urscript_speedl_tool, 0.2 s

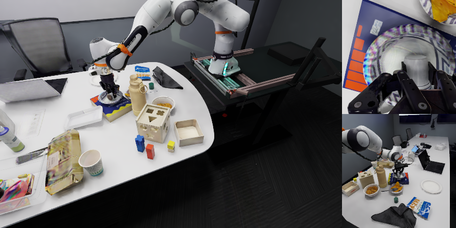R -372 649 865, 0 100 0, 90 0 -43, 37. Camera 732, 0 68 73, 100 0 0

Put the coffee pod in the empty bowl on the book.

speedl(in_tool([0.002, 0.002, 0.000, 0.00, 0.00, 0.00]), a=5)
rq_move(255)
